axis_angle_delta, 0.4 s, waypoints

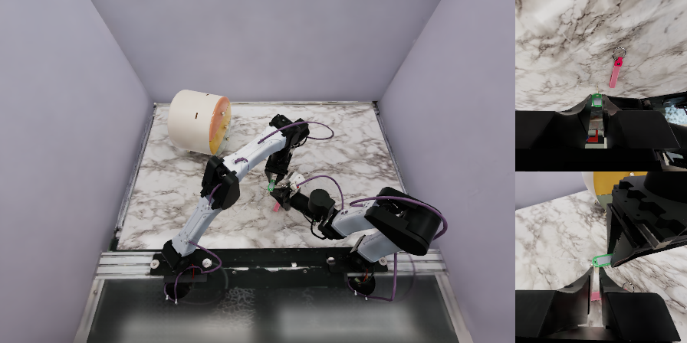R 233 -23 90, 61 78 -13, 79 -61 0, 12. L 279 -25 103, -2 3 -100, -37 -93 -2, 20. Camera -113 44 852, 49 -1 -87, -1 -100 0

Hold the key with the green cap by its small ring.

right position: 0.1 0.4 0.1; rotation: 0.34 -0.94 -0.08 0.5; gripper: 0.4
left position: 0.0 -0.1 0.0; rotation: -0.85 -0.28 0.44 0.8; gripper: 0.8
